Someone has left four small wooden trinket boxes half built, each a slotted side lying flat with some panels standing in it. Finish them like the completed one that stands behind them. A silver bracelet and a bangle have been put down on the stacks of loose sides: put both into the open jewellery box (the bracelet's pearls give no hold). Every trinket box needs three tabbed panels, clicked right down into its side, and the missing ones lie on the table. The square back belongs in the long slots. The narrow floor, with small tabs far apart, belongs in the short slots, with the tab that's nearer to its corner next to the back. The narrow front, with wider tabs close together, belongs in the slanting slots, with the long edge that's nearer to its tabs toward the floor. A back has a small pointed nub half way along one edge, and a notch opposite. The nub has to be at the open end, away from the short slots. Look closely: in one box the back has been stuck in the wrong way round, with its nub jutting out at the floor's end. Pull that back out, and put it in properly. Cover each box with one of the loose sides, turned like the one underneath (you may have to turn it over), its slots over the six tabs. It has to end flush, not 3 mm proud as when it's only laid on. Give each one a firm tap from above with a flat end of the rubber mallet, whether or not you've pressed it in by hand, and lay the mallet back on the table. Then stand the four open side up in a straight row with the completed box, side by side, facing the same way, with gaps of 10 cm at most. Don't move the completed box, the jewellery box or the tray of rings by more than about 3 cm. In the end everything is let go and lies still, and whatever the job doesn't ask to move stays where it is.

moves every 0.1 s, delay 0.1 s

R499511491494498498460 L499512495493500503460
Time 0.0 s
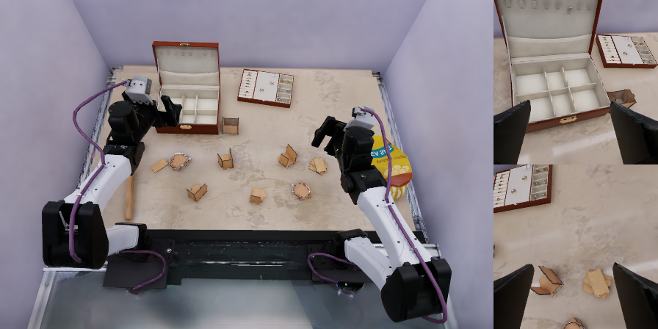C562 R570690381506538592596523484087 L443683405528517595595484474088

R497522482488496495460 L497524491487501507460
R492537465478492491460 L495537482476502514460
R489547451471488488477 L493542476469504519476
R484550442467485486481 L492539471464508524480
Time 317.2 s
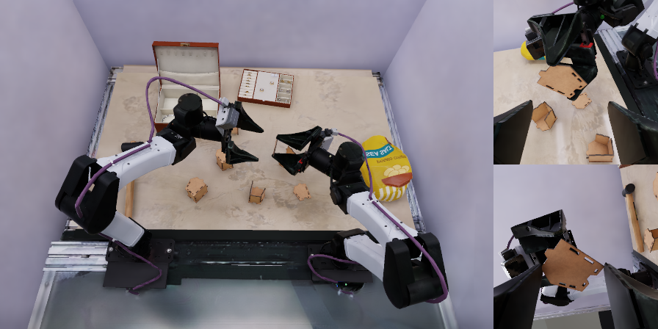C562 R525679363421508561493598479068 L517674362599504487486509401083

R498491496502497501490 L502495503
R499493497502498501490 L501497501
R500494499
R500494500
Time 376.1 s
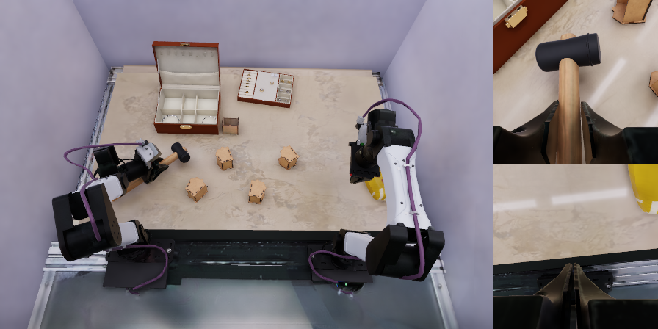C562 R584701347503597524599499489002 L439724375569536563562515423023

L499505498
L499505497
L499504498
L499503499
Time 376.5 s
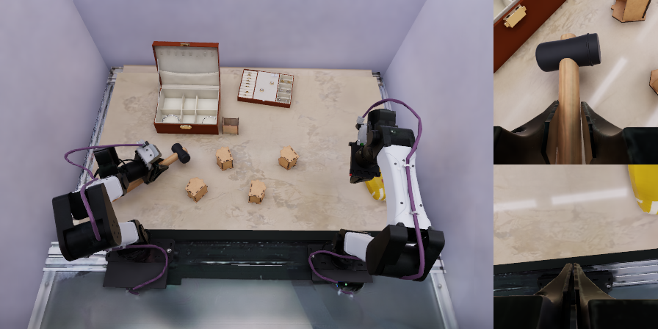C562 R584701347503597524599499489002 L439725374569536563562516423023

L499502499
L499502500
L499502500
hold
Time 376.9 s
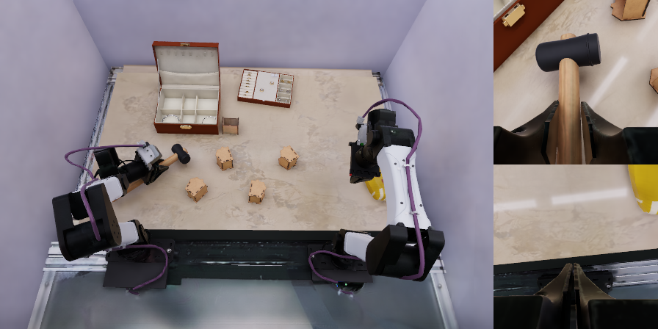C562 R584701347503597524599499489002 L439725374569537563562517423023

hold
hold
hold
L500500500
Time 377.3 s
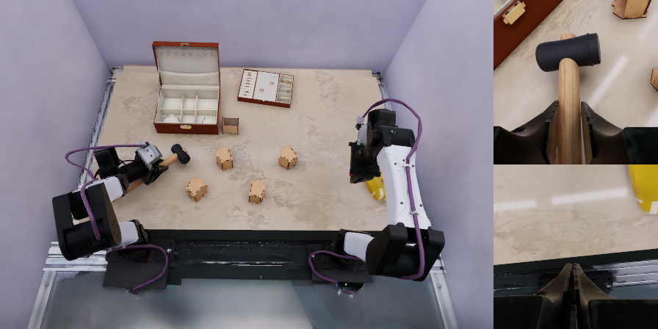C562 R584701347503597524599499489002 L439726374568537563562516423023

L499501501
L498503501501499500490
L498504502
L497505502
L496505503502499500490
L496505503502498499490
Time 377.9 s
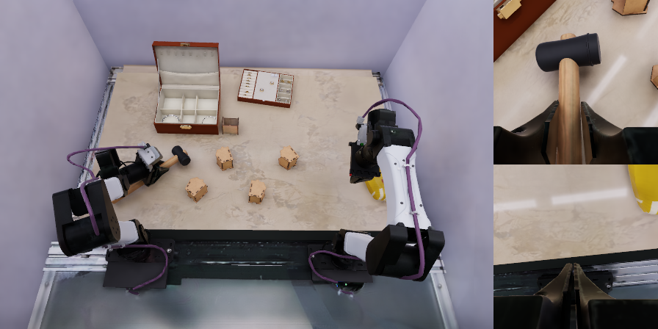C562 R584701347503597524599499489002 L439728374568538563562515423023

L496505502
L497504502
L497503502501499499490
L498501503
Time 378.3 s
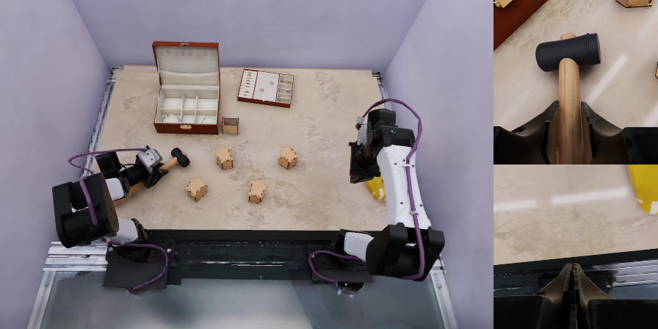C562 R584701347503597524599499489002 L438731374567538564564514424023

L498500502
L499501501
L499502500501499499490
L499502500
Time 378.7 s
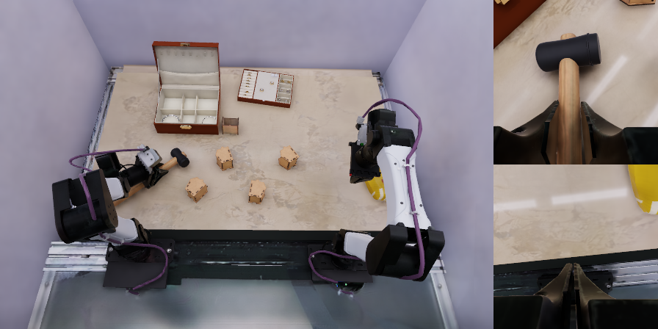C562 R584701347503597524599499489002 L438732374567537564564515425023

hold
hold
hold
hold
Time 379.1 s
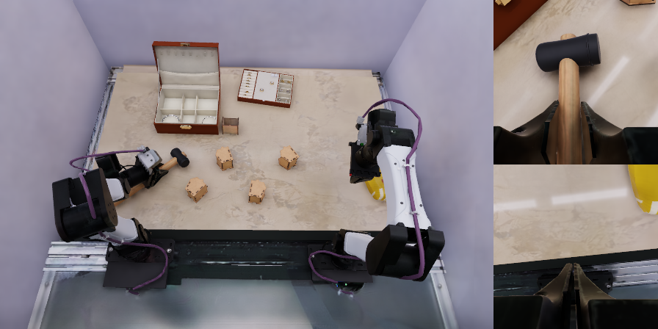C562 R584701347503597524599499489002 L438732374567537565564516425023

L500502499498499498524
L500502499498499498524
L500501497497499498522
L501499495496499498500
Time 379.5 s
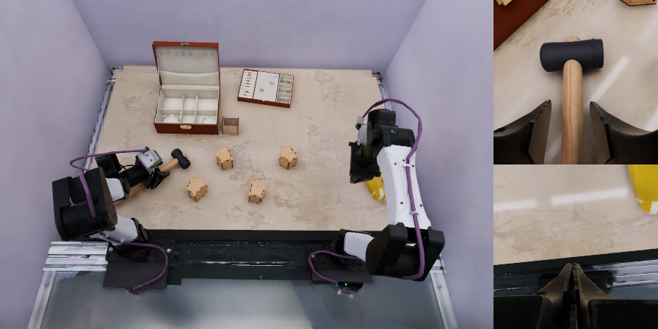C562 R584701347503597524599499489002 L437732374567536565564515425044

L502496493495499498500
L502492492494499498500
L501488493492498499500
L499487493490497501500
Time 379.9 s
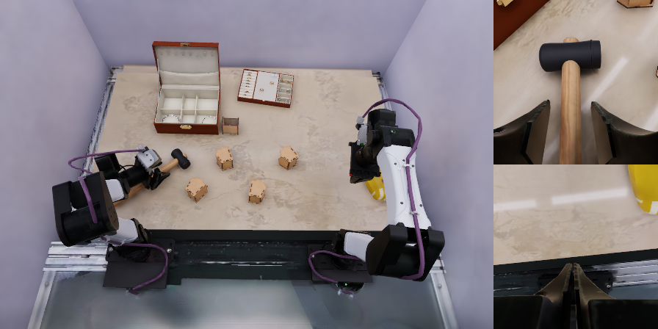C562 R584701347503597524599499489002 L438730373567537565565514425045

L494491496486494506500
L491497495482491511500
L488504492475488520500
L486507489471486527500
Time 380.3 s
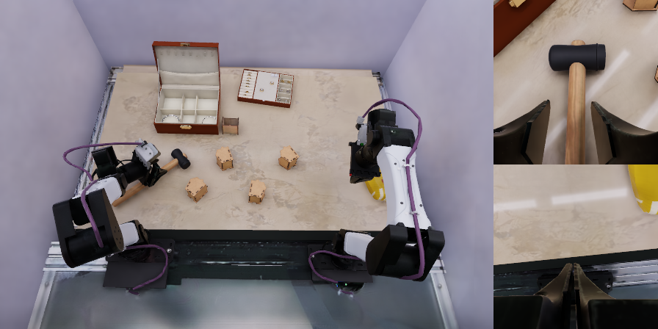C562 R584701347503597524599499489002 L436726373561545565567513427045

L484501492472485535500
L482495494475484541500
L486491497482487540500
L489487500488489537500
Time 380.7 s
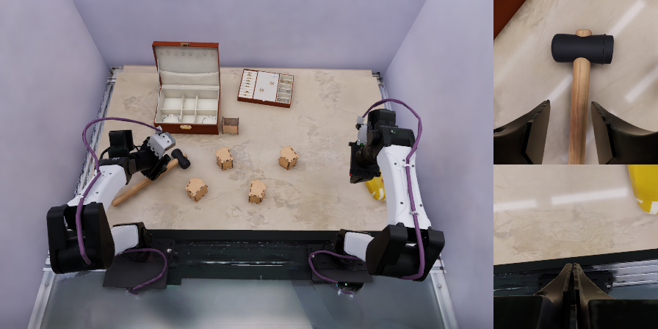C562 R584701347503597524599499489002 L436724375539572557567520429045

L493492501493491530500
L497494502496494524500
L500500503499496515500
L502505504500498508500
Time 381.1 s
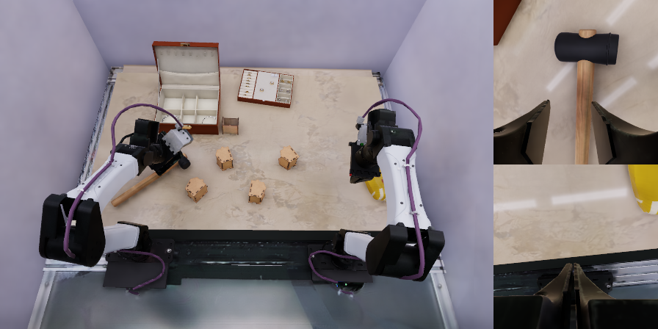C562 R584701347503597524599499489002 L437723376518583553562533428045

L500506502500499504500
L500506500500499502500
L500504498
L499504497
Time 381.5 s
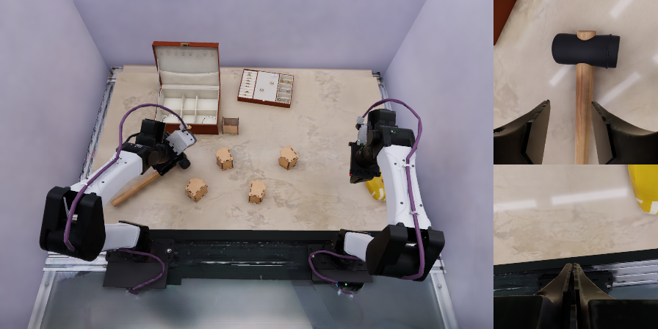C562 R584701347503597524599499489002 L438725376515584552561534428045

L499502498
hold
hold
hold
L499501498
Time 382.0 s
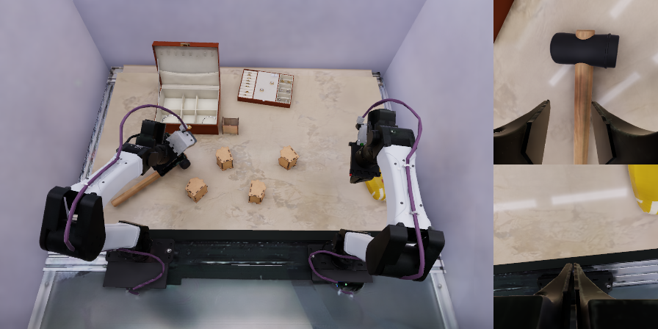C562 R584701347503597524599499489002 L438725376515584552561534428045

L499501498
hold
hold
hold
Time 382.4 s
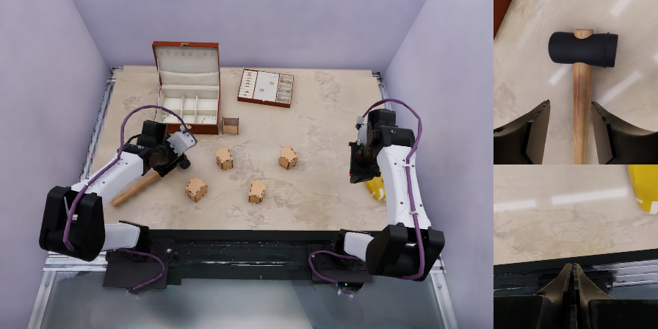C562 R584701347503597524599499489002 L438725376514584552561534428045

hold
hold
L503504503502501500500
L505507507504502499500
L505514506503502499500
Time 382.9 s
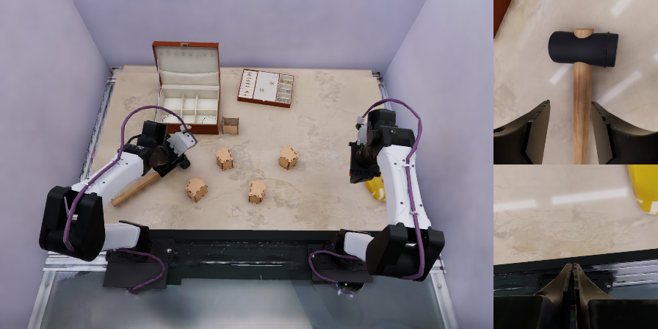C562 R584701347503597524599499489002 L438726375514584552560535428045

L503516506
L502515505
L502509505
L502506505502501500500
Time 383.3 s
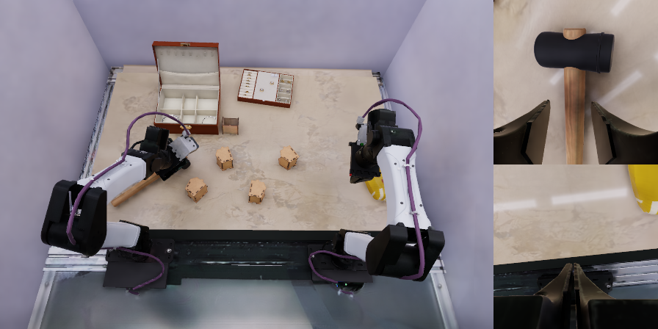C562 R584701347503597524599499489002 L438732375514584552560535428045

L502505505
L501507504
L500508502
L500508501500501500500
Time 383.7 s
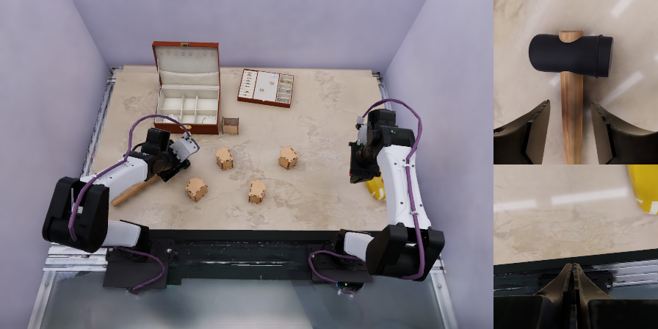C562 R584701347503597524599499489002 L439734375514584553560535428045

L500507501
L500504502
L500503502
L500503502
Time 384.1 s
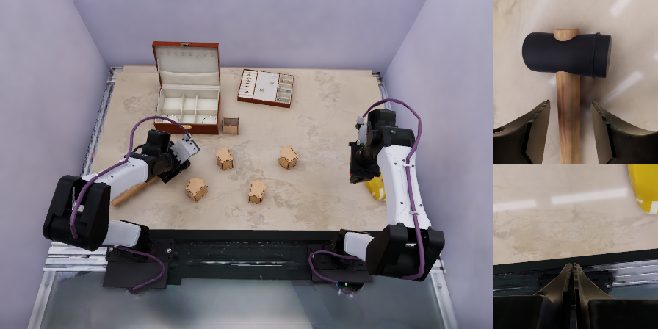C562 R584701347503597524599499489002 L438735375514584552560535428045

L500503502
L500503502
L499503502
L500504502
L500503502
L500503502500501501460
L500503502500501501460
L500503502500501501466
L500502502500500500478
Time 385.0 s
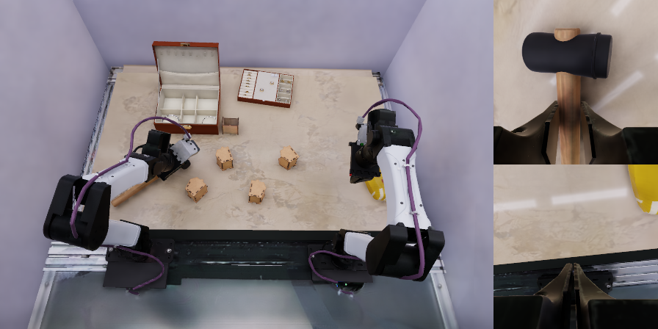C562 R584701347503597524599499489002 L438735375514584552560535428023

L500502502500501500478
L500502502500501500478
L500502502
L500502502
L500502502
L500502502
L500502502
L500502502
L500502502
L500502502
L498498495497500501490
L497493489493500502490
L496476486492500502490
L495460483491500503490
L497442487493500502490
L500430496498500500490
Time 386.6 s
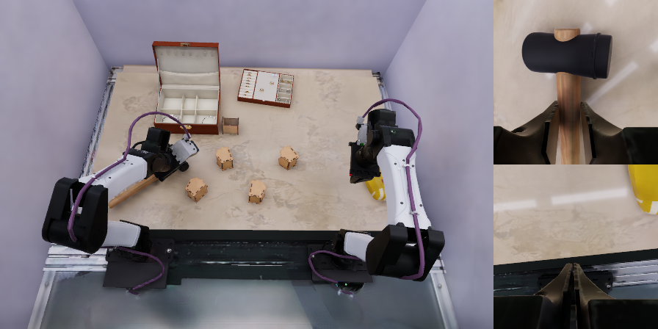C562 R584701347503597524599499489002 L437732371512588546559531425023

L507426502501500495490
L512429501500499492490
L534442503495496478490
L556451507491493464490
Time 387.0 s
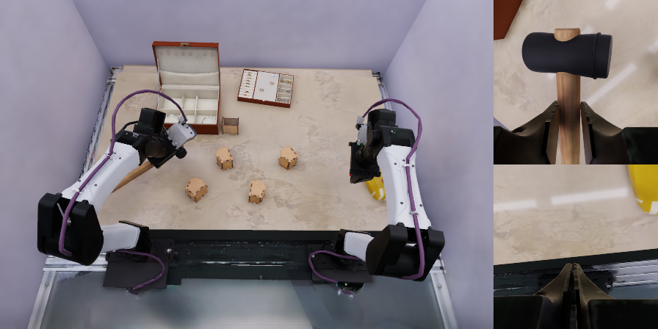C562 R584701347503597524599499489002 L439712374514587548561530427023

L575463509483491453490
L585471509476491447490
L584471505471492447490
L581466501469492447490
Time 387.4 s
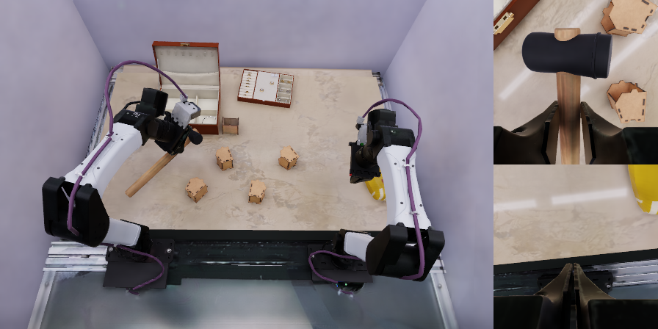C562 R584701347503597524599499489002 L456706378540584537573495432023

L570460495468494448490
L562456491467495449490
L549455485466497451490
L540455482465497452490
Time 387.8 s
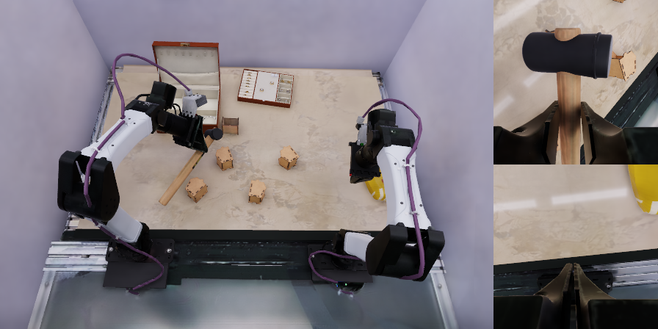C562 R584701347503597524599499489002 L475705375570570516567445450023

L529463483468499459490
L523475481471500464490
L516493486480502474490
L509506491488502482490
